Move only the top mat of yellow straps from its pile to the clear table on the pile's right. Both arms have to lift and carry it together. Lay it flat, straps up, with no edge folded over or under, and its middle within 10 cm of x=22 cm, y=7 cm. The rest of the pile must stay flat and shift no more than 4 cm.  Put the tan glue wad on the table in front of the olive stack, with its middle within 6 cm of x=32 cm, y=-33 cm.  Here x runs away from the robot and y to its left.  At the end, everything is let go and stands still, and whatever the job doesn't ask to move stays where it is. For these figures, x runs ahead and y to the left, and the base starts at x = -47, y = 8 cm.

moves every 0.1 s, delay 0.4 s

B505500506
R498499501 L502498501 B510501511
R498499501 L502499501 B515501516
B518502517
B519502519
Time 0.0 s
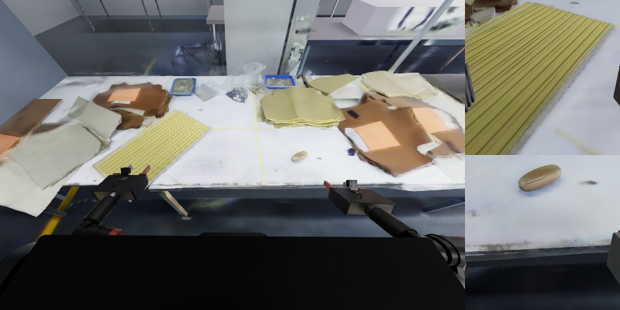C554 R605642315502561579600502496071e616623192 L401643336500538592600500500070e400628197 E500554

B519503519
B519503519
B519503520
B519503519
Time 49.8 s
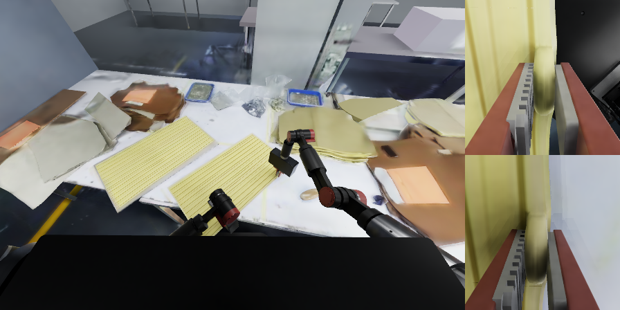C554 R565694355505600493566491425010e575611292 L491694292506600494566491425009e439630246 E500554

hold
hold
hold
hold
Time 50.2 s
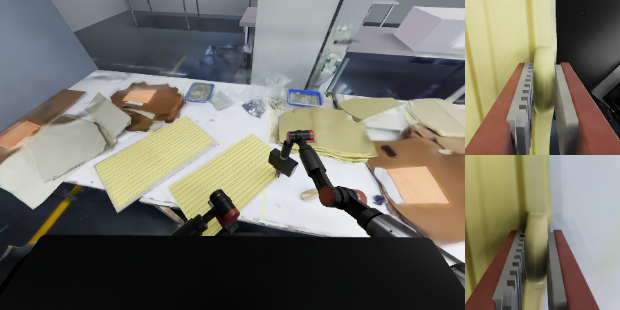C554 R565695355505600493566491425010e575611293 L491695292506600494566491425009e439630246 E500554

R500500500500500500517 L500500499501500500517
R500500500501499500517 L500500499501500500517
R499500500500499500510 L500501500500500500510
R499501499
hold
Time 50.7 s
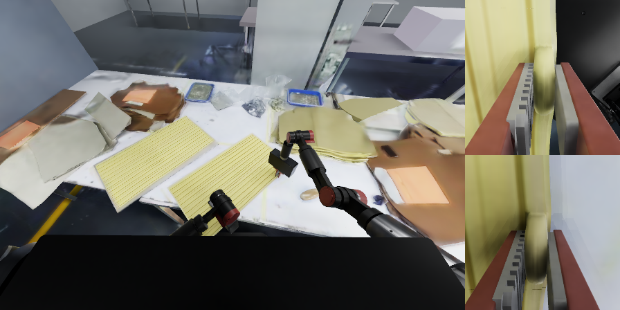C554 R565696355506600493566491425013e575611293 L491696291506600494566492425013e439630246 E500554

hold
hold
hold
hold
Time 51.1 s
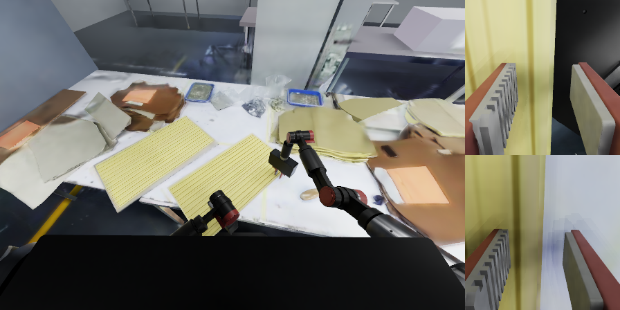C554 R566696355506600493566491426026e575611293 L491696291505600494566492426026e439631245 E500554

hold
R502495498501501501519 L497495502500500500514
R504489497502502502519 L494491504500500500514
R505488495502502503511 L494489505499500500507
R505489495503502502500 L494489505
R505489495503502502500 L494489505
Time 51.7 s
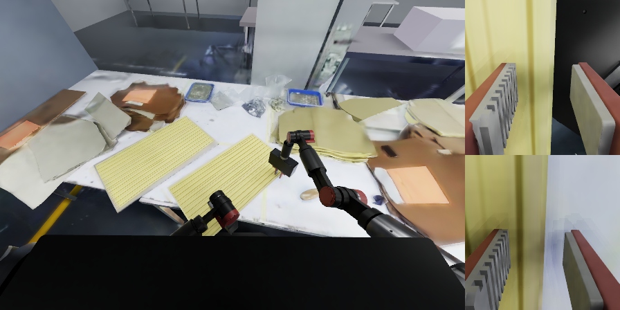C554 R566695356506600494566492425030e575611292 L491696291505600494566492426030e439631245 E500554

R505489495502501502500 L494489504499500499500
R505488496502501502500 L494489504
R504491497 L495492504
R506494495501502501512 L493493503500500499513
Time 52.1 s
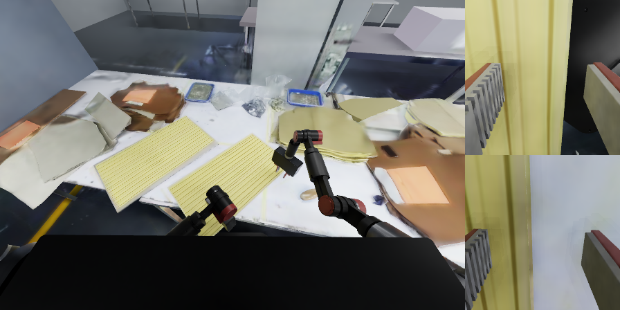C554 R568689355502600498564497423045e575616287 L488691293505600493566491426040e439630247 E500554

R509495493501503500512 L490492502501500499513
R510495492500503499506 L489491502501499500506
R509495493500503499500 L489491502
R510495493500503500500 L489491502
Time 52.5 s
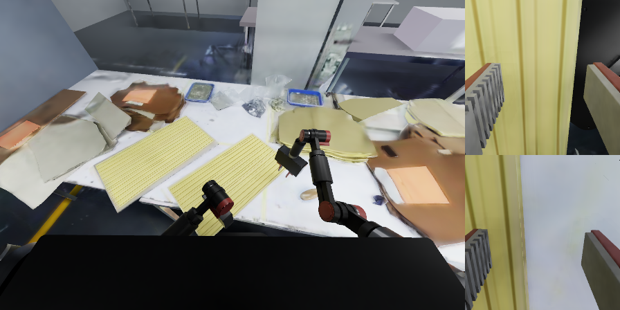C554 R570685353500600501563501422048e576619283 L486687295506599492566490426044e439630248 E500554

R510495492500503500500 L489491502501499500500
R510495492500504499500 L489491502
R508496494500503499500 L491493502501499500500
R510497493501503499508 L491494502501498499509
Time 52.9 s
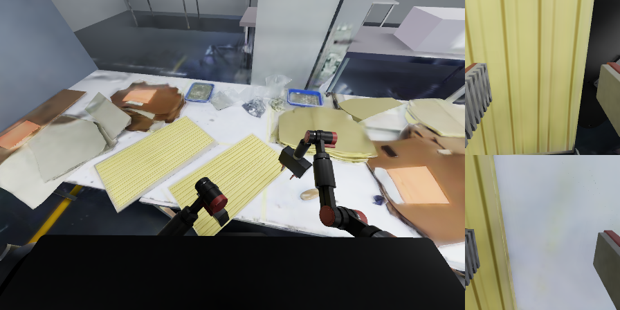C554 R574683350501600501560501420057e576621281 L482683296507600493567490426053e437631248 E500554

R511497492501503499508 L490494502501497499509
R511498491500503499500 L490495502501498500500
R511497491501503499500 L490494502502498500500
R512497491501503499500 L489494502502498500500
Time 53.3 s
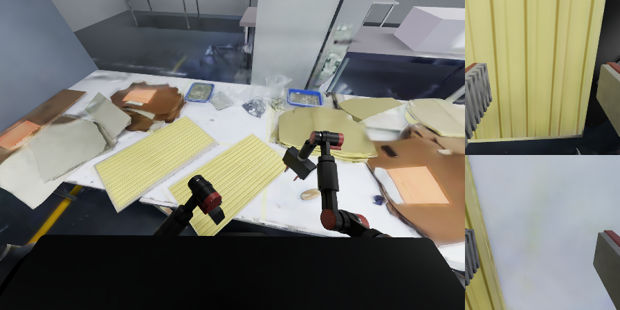C554 R578680347502600502556501417059e577623278 L478679297508600495568491427055e435632248 E500554

R512498491500504499500 L489495502501498500500
R512498492501504499500 L490494502501497499500
R509498493501503499500 L491495502502498499500
R510498492500503498500 L491496501502498500506
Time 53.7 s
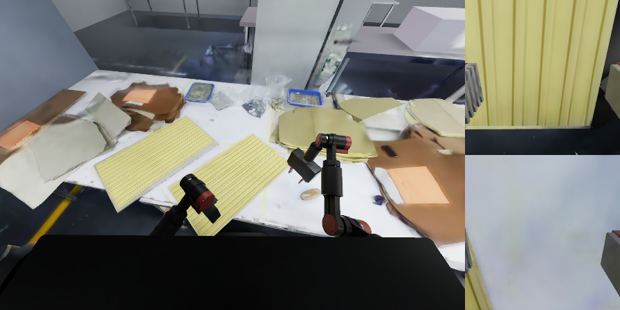C554 R582679344503600503552501415065e579625275 L473677298508600497570492429062e433633247 E500554

R511498492500503498500 L491497501502497500506
R512499492501503498500 L490497502502497500500
R512499491501503498500 L490497502502497500500
R512499491501503499500 L490497502502497500500
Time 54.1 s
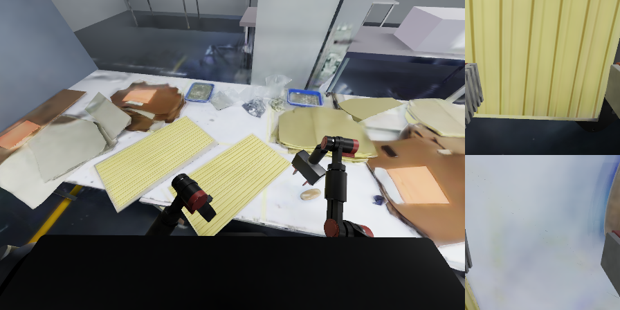C554 R587678341505600504548501412065e580627272 L469674299509600500573493432063e431633246 E500554

R511499491501503499500 L490497502502497500500
R511499491500503498500 L490497502502497500500
R510499493500503498500 L492497502502498500500
R509500494501503499505 L493498501502498499500
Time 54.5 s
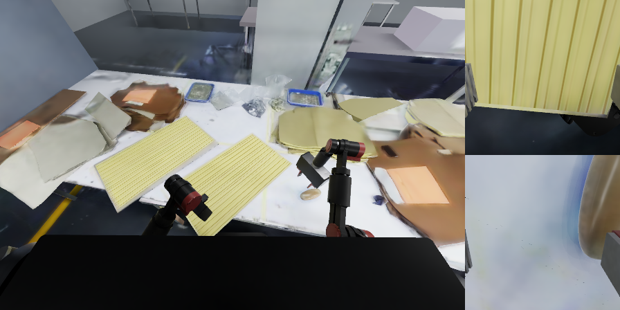C554 R592677337508600505544501410065e581629269 L465673300509600503576495435067e429634244 E500554

R509500493501503499506 L493499501502497499500
R508500494 L493500501
R507500495500502499500 L494500501501498500500
R506500495500502499500 L495500501
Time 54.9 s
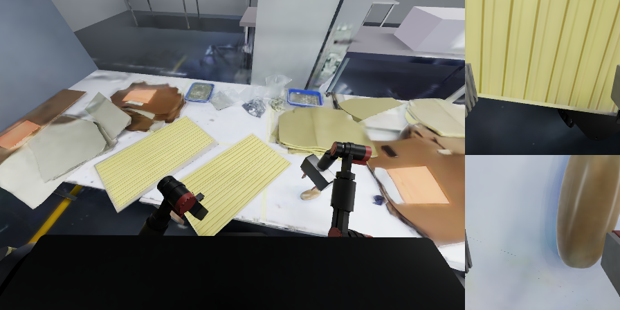C554 R596677334511599505540500408066e583630266 L461672301509599507578497437067e428635243 E500554

R506500495500502499500 L495500501502499500500
R506500496 L496499501502498500500
R505500497501501499500 L496500500
R504500497 L496500501
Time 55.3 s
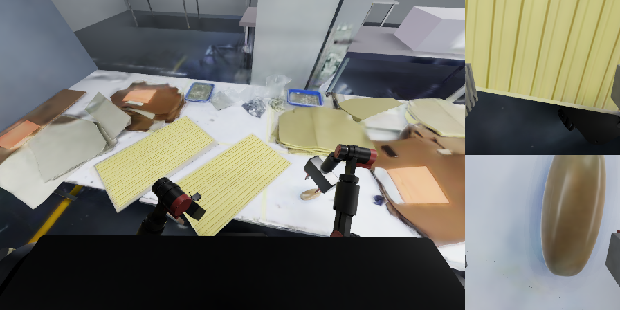C554 R599677332512599505537501407070e583631264 L459671301510599509580497440067e426635242 E500554

R504501497500501499500 L497500501501499500500
R503501497 L497500500
R503500497500501499500 L497500500
R503500498 L498500501501499500500
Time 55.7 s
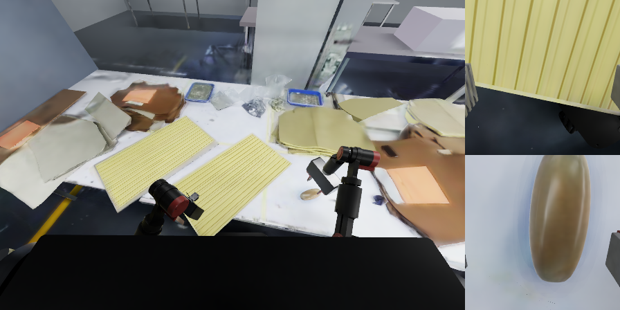C554 R601676330513599506535501406070e584632262 L457671301509599511581499441067e425636241 E500554

R503500498500501500500 L498500501
R503500498 L497500500
R503500498500501500500 L498499500e503499497
R502500498 L498500500501499500500e504499496
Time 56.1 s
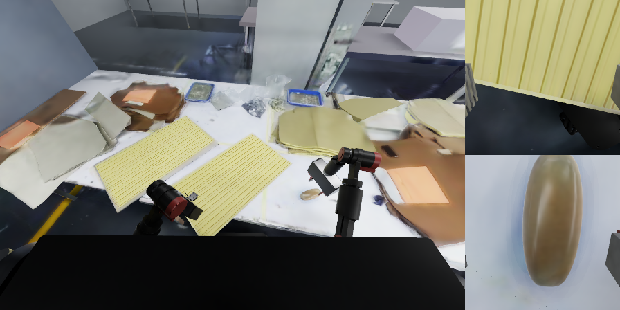C554 R602677329515599506534500406070e584632261 L456671302509599512582499442067e424636240 E500554

R502500498500501499500 L498500500
R503500498 L498500500
R503500498 L498500501500499500500
R503500498501501500500 L498500501
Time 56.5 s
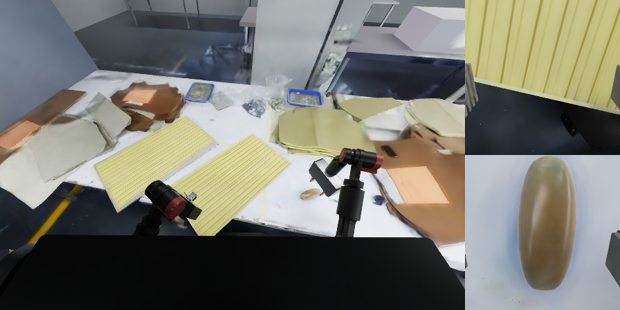C554 R604676328515599506533500406070e585632261 L455671302509599513582500443067e424636239 E500554

R502500498 L498500500
hold
hold
hold
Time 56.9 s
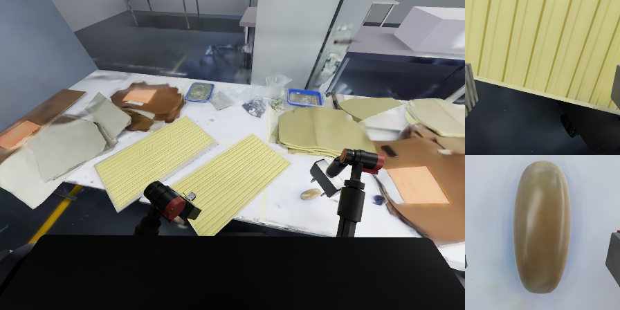C554 R605676327516599506532500405070e585632260 L454671302509599514583500444067e424636238 E500554

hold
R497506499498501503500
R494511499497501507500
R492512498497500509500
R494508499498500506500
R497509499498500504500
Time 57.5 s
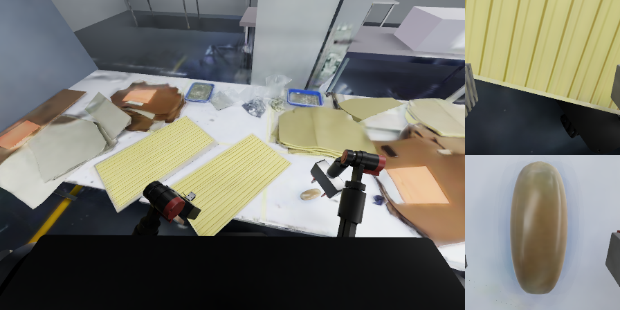C554 R605677327515599505531500405070e585633260 L454671302509599514583500444067e424636238 E500554

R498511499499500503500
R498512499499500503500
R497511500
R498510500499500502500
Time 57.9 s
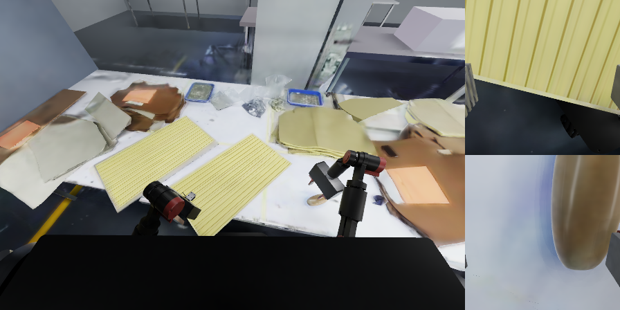C554 R602681326505600501530500405070e586632261 L454671302509599514583500444067e424636238 E500554

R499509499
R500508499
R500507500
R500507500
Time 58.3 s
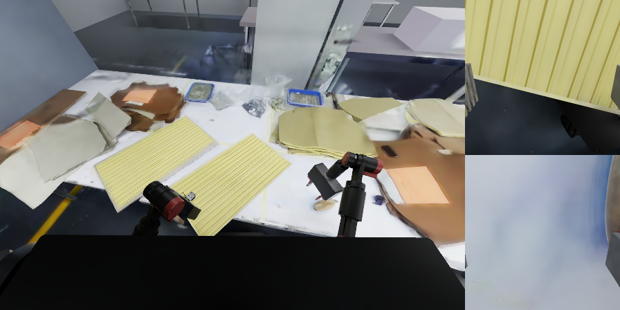C554 R602686326502600501530500405070e586632261 L454671302509599514583500444067e424636238 E500554

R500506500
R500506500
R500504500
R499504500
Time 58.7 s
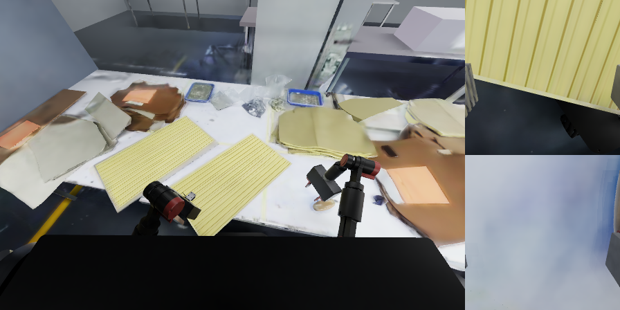C554 R602689326501600500530500405070e586632260 L454671302509599514583500444067e424636238 E500554

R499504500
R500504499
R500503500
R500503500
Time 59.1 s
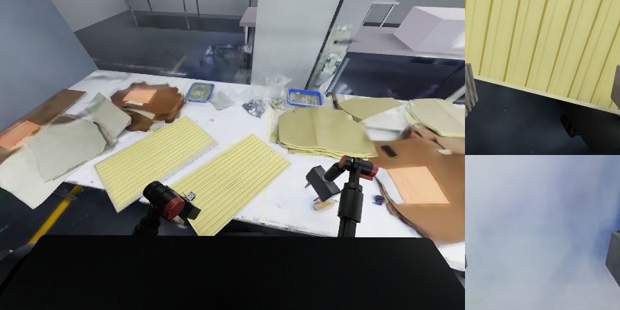C554 R602691326501600500530500405070e586633259 L454671302509599514583500444067e424636238 E500554

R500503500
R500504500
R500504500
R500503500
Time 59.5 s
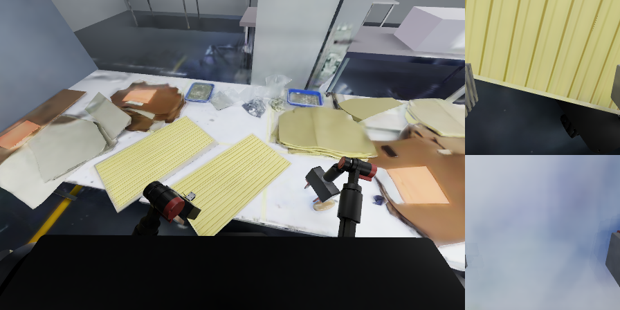C554 R602692326501600500530500405070e586633259 L454671302509599514583500444067e424636238 E500554

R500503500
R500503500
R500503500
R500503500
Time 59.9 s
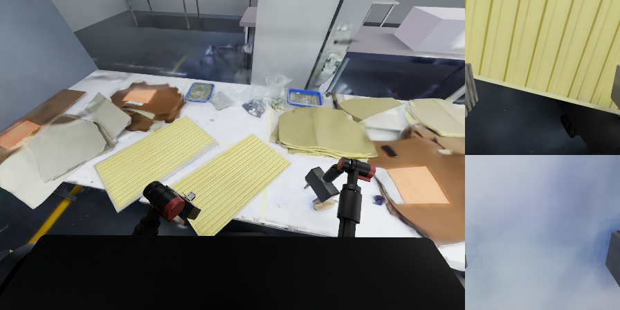C554 R602694326501600500530500405070e586633259 L454671302509599514583500444067e424636238 E500554

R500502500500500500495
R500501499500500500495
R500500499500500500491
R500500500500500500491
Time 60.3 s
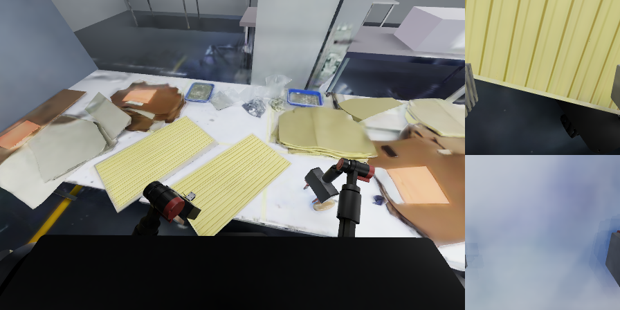C554 R602695326501600500530500405070e586633259 L454671302509599514583500444067e424636238 E500554

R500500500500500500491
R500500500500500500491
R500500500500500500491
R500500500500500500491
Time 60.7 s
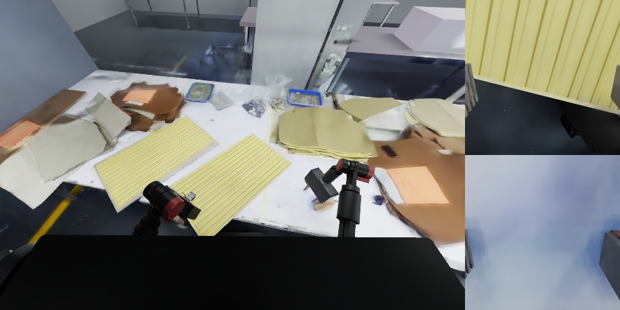C554 R602695326501600500530500405061e586633258 L454671302509599514583500444067e424636238 E500554

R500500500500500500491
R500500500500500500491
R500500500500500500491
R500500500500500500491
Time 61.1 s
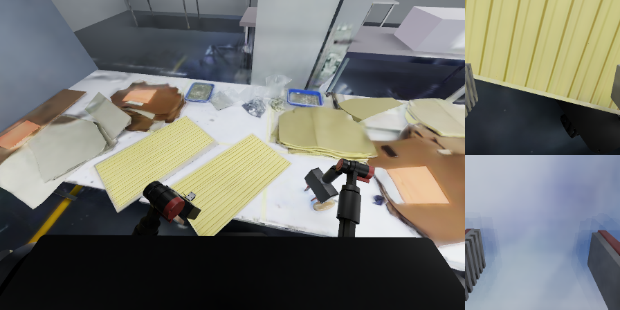C554 R602695326501600500530500405050e586633258 L454671302509599514583500444067e424636238 E500554

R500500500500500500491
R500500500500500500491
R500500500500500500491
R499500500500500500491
